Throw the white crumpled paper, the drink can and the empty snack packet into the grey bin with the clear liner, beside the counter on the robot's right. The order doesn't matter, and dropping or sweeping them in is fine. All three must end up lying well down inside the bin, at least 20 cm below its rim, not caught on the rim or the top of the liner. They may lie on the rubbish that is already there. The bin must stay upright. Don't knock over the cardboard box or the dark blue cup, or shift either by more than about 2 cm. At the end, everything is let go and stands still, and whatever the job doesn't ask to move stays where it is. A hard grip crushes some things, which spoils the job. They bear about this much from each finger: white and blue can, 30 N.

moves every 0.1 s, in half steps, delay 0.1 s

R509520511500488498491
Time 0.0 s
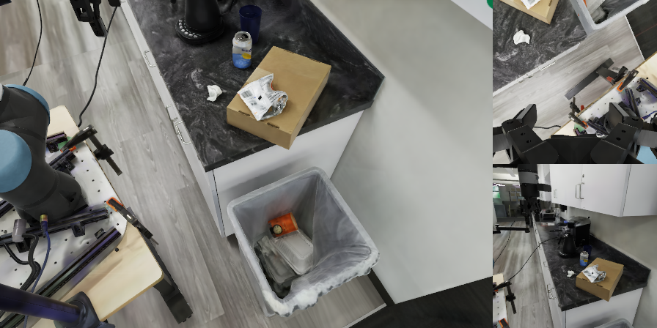C559 R436592385499600501494501400085

R518538522502478498491
R533570541504458496492
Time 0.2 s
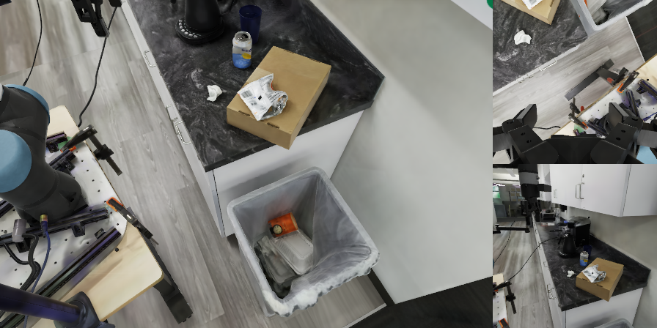C559 R437593386500600501497501400081

R540586549504450496500
R544602558504440496500
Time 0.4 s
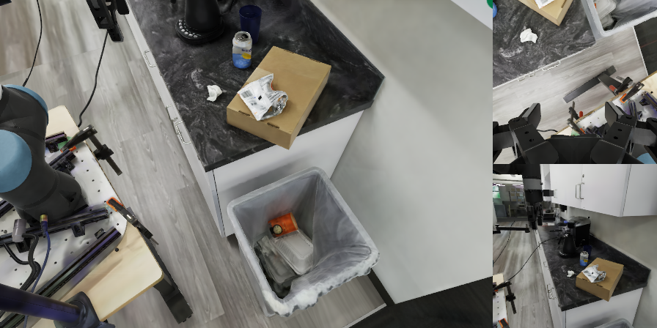C559 R440599389501600503510503401076

R544602556502442496500
R544604558504440496500
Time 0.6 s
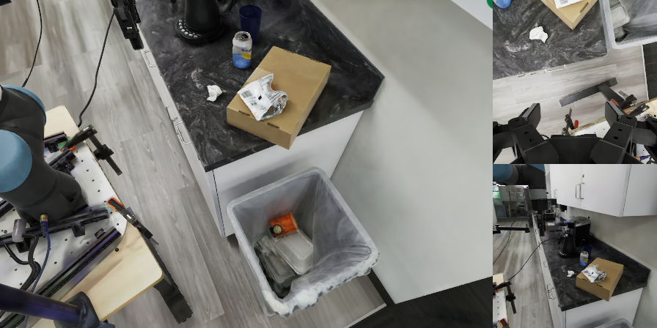C559 R444608394503600505528504404077

R544604558504442496500
R542606558504440496500
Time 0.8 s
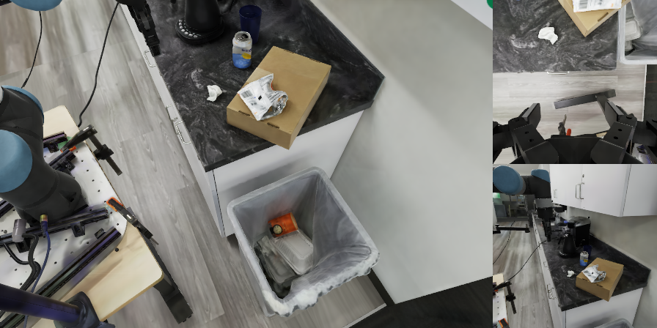C559 R449616399503600506546504411077

R542604558504442496500
R542606558504440496500
